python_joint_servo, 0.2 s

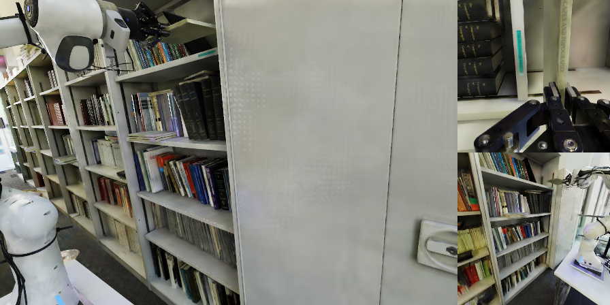R joints 4 -50 -21 -126 32 167 46, 419 -222 857, 100 -6 4, -4 -3 100, 11. Camera -116 -828 621, 78 58 -22, 58 -81 -9
arm.servo_j([0.069, -0.865, -0.372, -2.191, 0.560, 2.906, 0.804])
arm.gripper.move(0.011)

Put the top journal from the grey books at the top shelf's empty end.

arm.servo_j([0.078, -0.832, -0.356, -2.181, 0.549, 2.915, 0.802])
arm.gripper.move(0.000)
